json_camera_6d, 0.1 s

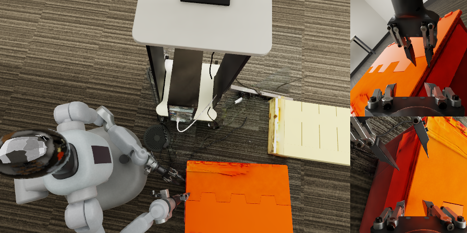R 73 472 1268, 51 5 86, 82 -34 -47, 32. L 35 400 1271, 83 54 14, -52 67 53, 50. Camera 1655, 0 -25 -97
{"right": {"position": [0.073, 0.472, 1.268], "rotation": [-0.268, -0.939, 0.217, 0.817, -0.341, -0.465], "gripper": 0.032}, "left": {"position": [0.035, 0.400, 1.271], "rotation": [-0.198, 0.515, -0.834, -0.519, 0.667, 0.535], "gripper": 0.050}}

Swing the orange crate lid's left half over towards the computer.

{"right": {"position": [0.081, 0.469, 1.251], "rotation": [-0.266, -0.937, 0.224, 0.803, -0.344, -0.487], "gripper": 0.030}, "left": {"position": [0.035, 0.399, 1.271], "rotation": [-0.198, 0.514, -0.835, -0.519, 0.668, 0.534], "gripper": 0.050}}
